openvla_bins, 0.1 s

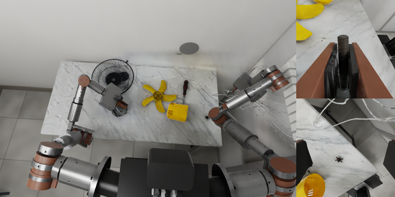R 521 -20 1127, -3 36 93, 66 71 -26, 72. L -141 44 1206, 75 54 38, -26 78 -58, 9. Camera 1246, 1 -39 -92

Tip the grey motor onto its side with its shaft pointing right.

128 128 128 128 128 128 254 125 136 130 119 122 144 0
